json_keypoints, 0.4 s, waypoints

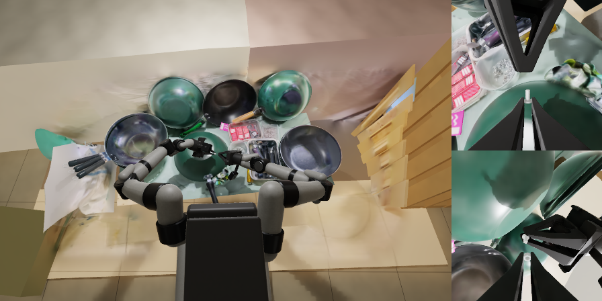R 412 -1 159, 46 79 -41, -42 59 69, 7. L 430 40 140, -8 -78 -63, -89 34 -30, 8. Camera -157 -1 1313, 46 -2 -89, -2 -100 1
{"right": {"points": [357.8, -96.4, 207.9, 418.1, -9.3, 149.9, 406.9, 6.5, 168.2]}, "left": {"points": [440.5, 133.4, 215.5, 418.1, 45.0, 136.3, 442.7, 35.5, 144.7]}}

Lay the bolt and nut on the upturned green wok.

{"right": {"points": [356.2, -95.9, 206.1, 415.6, -8.3, 148.4, 405.7, 6.0, 164.9]}, "left": {"points": [440.5, 133.4, 215.4, 421.5, 43.7, 137.3, 439.3, 36.9, 143.4]}}
